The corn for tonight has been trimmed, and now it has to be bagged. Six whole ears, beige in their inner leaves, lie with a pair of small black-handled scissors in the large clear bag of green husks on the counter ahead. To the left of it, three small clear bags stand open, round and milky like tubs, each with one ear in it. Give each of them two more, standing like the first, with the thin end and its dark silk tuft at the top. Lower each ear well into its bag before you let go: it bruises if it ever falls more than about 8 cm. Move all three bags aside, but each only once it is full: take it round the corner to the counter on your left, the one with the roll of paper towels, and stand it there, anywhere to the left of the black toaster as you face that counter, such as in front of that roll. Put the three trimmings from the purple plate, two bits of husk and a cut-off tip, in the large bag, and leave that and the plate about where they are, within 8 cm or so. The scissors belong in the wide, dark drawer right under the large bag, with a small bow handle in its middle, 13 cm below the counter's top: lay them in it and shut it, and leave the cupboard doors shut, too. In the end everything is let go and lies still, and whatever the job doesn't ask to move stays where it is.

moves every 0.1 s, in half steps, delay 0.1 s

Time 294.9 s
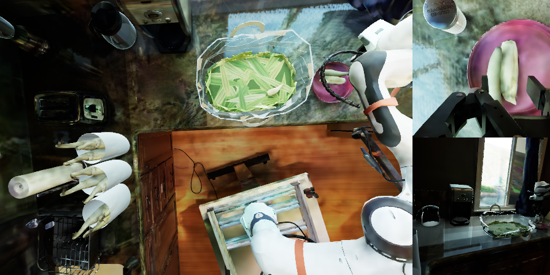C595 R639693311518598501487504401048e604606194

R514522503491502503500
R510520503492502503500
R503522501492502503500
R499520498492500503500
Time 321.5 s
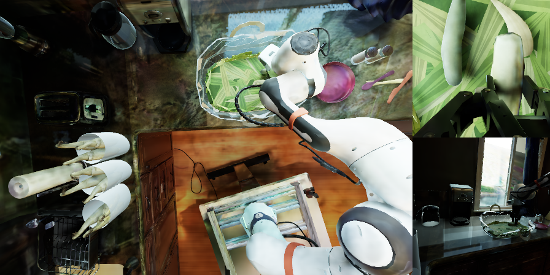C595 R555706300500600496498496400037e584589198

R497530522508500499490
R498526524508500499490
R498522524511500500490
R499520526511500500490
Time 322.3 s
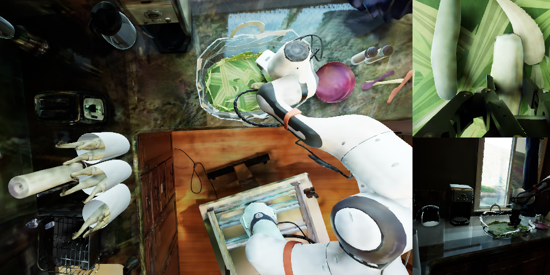C595 R555716299500600496498496400037e584593201

R499506528509500501490
R499502528509500501490
R499500526508500499490
R499500526508500499490
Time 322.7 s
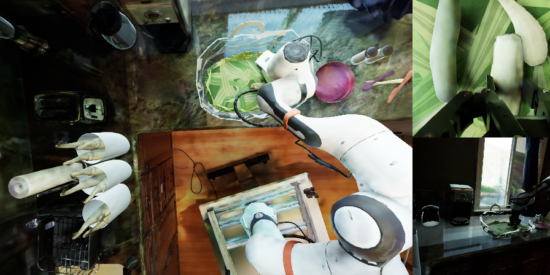C595 R555717299499600496498496400037e584593202

R499500526508500499490
R501500525509500501490
R500500523506500500490
R502498516
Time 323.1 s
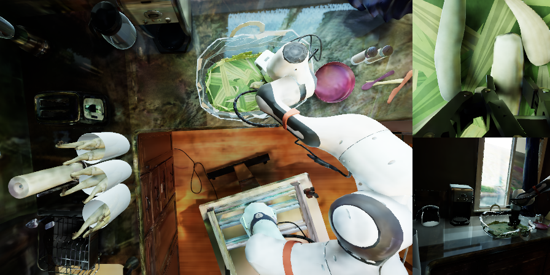C595 R555717301500600498498498400037e583594202

R500498511
R499498504
hold
hold
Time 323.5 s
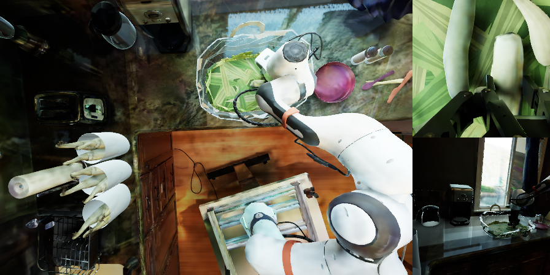C595 R555717303500600500498500400037e583594203

hold
R499500498500500500524
R499500498500500500524
R499500498500500500524
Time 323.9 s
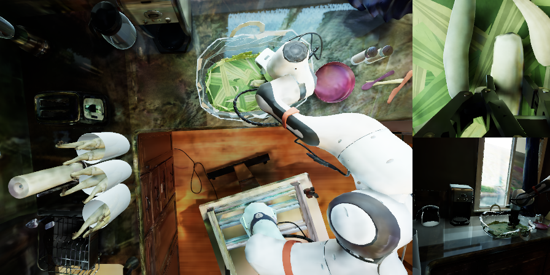C595 R555717303500600500498500400040e583594203

R499500498500500500516
R499500498500500500507
hold
hold
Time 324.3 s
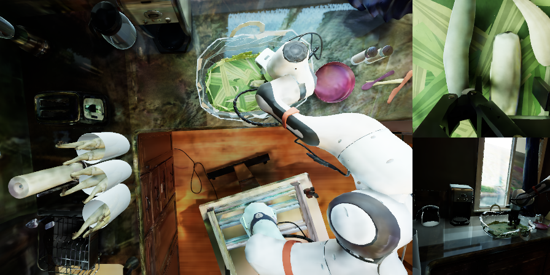C595 R555717303500600500498500400060e583594203

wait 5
R499472498
R499444498
R501404496
R504370492
R508352474
R510346458494498500500
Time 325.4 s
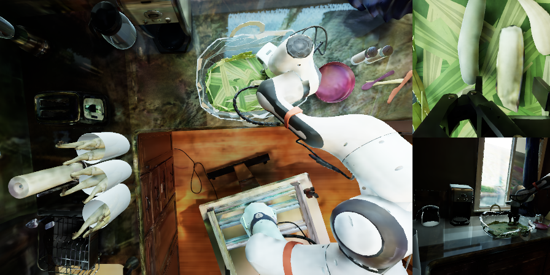C595 R554709305499600503497503400060e582591201

R509354437493496498500
R509362420491496499500
R510372403491496499500
R510378392492494496500e450390392
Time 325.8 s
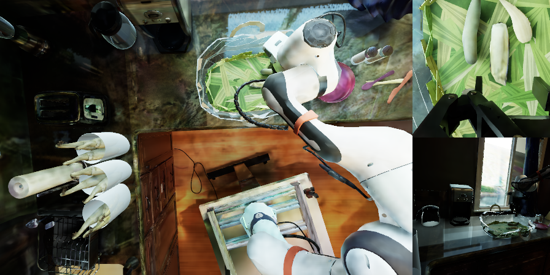C595 R554688303498600504496504400060e581580193

R512414409492494496500e452414415
R512448428492494495500
R509476448492496495500
R503490463493496498500
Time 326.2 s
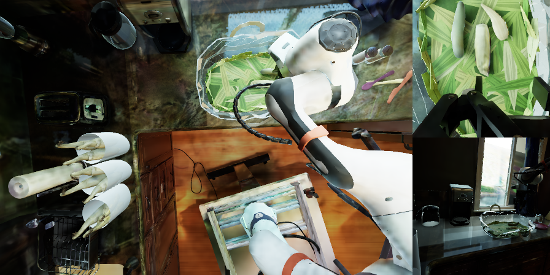C595 R554674294499600503496503400060e577569182

R504494471492496501500
R506492475494496502500
R506490481494496500500
R503488486
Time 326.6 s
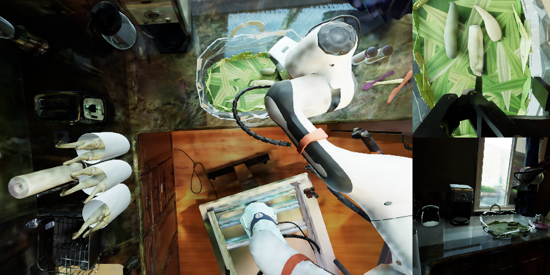C595 R555674291499600501497501400060e575567180

R497490492
R495494498
hold
hold
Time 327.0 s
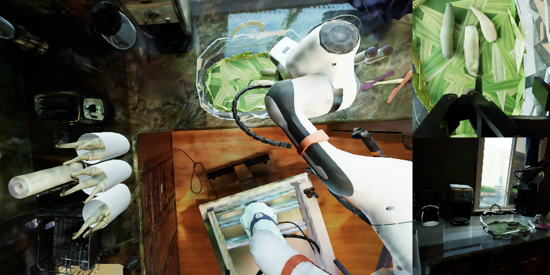C595 R555673290500600500498500400060e575566179

hold
hold
hold
hold
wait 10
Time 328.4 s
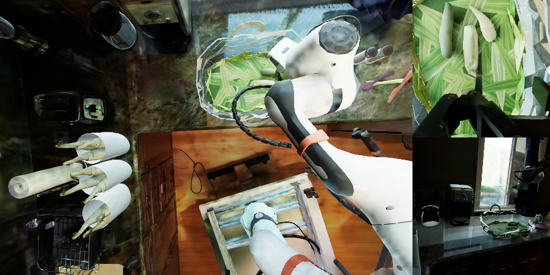C595 R555673290500600499498499400060e575566179

hold
hold
hold
hold
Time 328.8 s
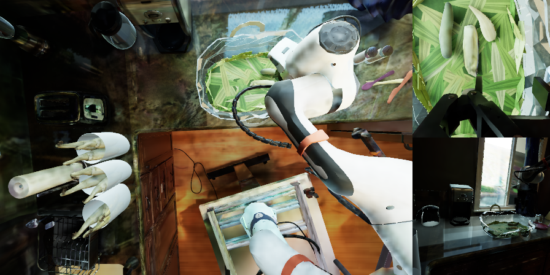C595 R555673290500600499498499400060e575566179

hold
hold
hold
hold
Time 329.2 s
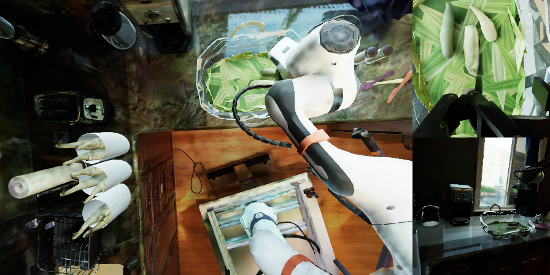C595 R555673290500600500498500400060e575566179

hold
hold
hold
hold
